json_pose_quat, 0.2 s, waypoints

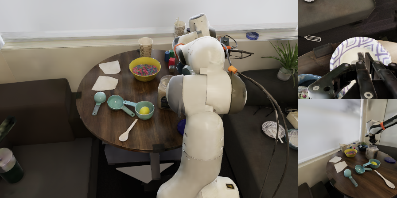R 602 -220 100, -13 -38 -92, -97 25 3, 10. Camera -306 171 897, 70 -4 -71, -6 -100 0
{"arm": {"position": [0.602, -0.220, 0.100], "rotation": [0.171, 0.600, -0.773, 0.111], "gripper": 0.010}}

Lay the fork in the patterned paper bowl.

{"arm": {"position": [0.596, -0.211, 0.098], "rotation": [0.157, 0.613, -0.766, 0.115], "gripper": 0.000}}
